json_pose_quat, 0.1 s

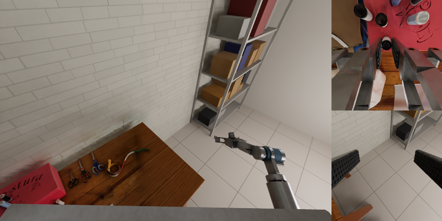R 628 -381 197, 75 3 -67, 3 -100 -1, 93. L 164 813 162, 0 -1 -100, 69 -72 0, 17. Base. Camera 49 3 941, 75 0 -66, 1 -100 1
{"right": {"position": [0.628, -0.381, 0.197], "rotation": [0.010, -0.913, -0.013, -0.408], "gripper": 0.093}, "left": {"position": [0.164, 0.813, 0.162], "rotation": [0.003, 0.928, 0.373, -0.001], "gripper": 0.017}, "base": [0.000, 0.000, 0.000]}

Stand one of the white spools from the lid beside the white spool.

{"right": {"position": [0.628, -0.382, 0.197], "rotation": [0.010, -0.913, -0.012, -0.408]}, "left": {"position": [0.165, 0.812, 0.173], "rotation": [0.003, 0.928, 0.372, -0.001], "gripper": 0.013}}
